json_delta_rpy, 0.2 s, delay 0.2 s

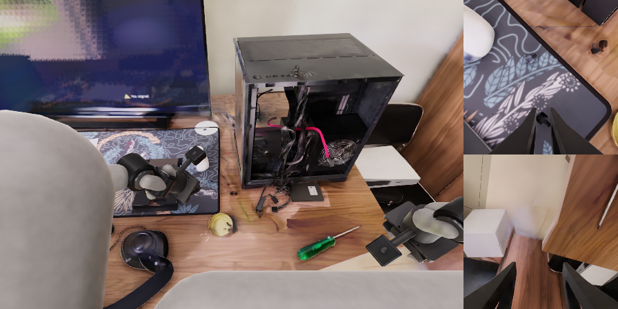R 279 -319 115, 8 -20 -98, 91 41 -1, 42. L 478 168 53, 41 -40 -82, -67 -74 2, 13. Base. Camera 64 60 616, 70 0 -71, 0 -100 0

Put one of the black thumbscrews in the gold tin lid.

{"left": {"position": {"x": 8.1, "y": 23.8, "z": 2.3}, "rotation": {"roll": -1.2, "pitch": -0.7, "yaw": -4.6}, "grip": 0.00}}
